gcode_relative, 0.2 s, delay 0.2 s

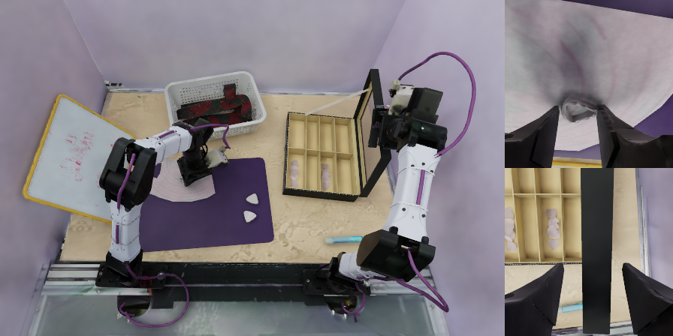R 338 -398 298, 66 -9 -74, -7 -100 7, 59. L 332 185 19, -2 1 -100, -91 -41 1, 36. Camera -158 -18 990, 49 -2 -87, 3 -100 4

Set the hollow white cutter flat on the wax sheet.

T1 G91 G1 X0.7 Y0.1 Z0.5 A0.1 B-0.2 C0.2 S60.5
T2 G91 G1 X0.0 Y0.0 Z0.0 A0.0 B0.0 C0.0 S29.5
